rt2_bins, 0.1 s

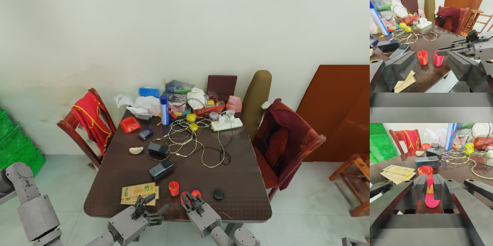R 472 -4 93, 78 46 -43, 51 -86 -2, 11. L 414 104 172, 68 -57 -45, -64 -77 0, 60. Base. Camera 105 -1 900, 73 0 -68, -1 -100 0

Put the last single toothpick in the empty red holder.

0 128 128 128 128 128 128 213 128 128 128 128 128 128 43 128 128 128
